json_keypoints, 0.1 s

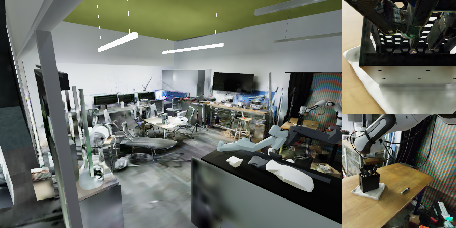R 652 93 115, 0 0 -100, -13 -99 0, 20. Camera -24 4896 1231, 71 -66 -25, -68 -73 0
{"arm": {"points": [651.7, 93.4, 235.1, 654.8, 112.8, 115.0, 649.6, 73.0, 115.2]}}

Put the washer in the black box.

{"arm": {"points": [640.3, 96.7, 308.8, 641.3, 116.4, 188.6, 636.4, 76.0, 188.9]}}
